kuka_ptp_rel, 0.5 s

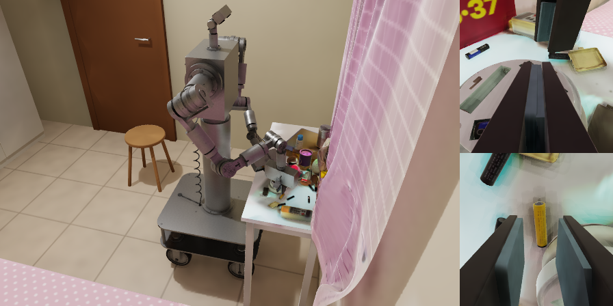R joints 126 -91 45 78 28 -95 -20, 396 -223 61, 6 15 -99, -92 39 0, 18. L joints -90 -110 149 -44 137 16 -130, 354 -138 69, 58 -75 -31, -79 -61 -1, 0. Torso joints 33. Base. Camera 459 -1510 1138, -20 80 -56, 97 24 0

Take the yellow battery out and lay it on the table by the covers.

R: PTP_REL {A1 1.85, A2 -0.44, A3 -2.84, A4 -7.89, A5 1.83, A6 4.42, A7 -6.12}
R: GRIP(18.0)
L: PTP_REL {A1 0.07, A2 -0.13, A3 0.03, A4 0.17, A5 0.03, A6 0.13, A7 0.07}
SET_base({forward 0.0, left 0.0, turn_left -0.04})
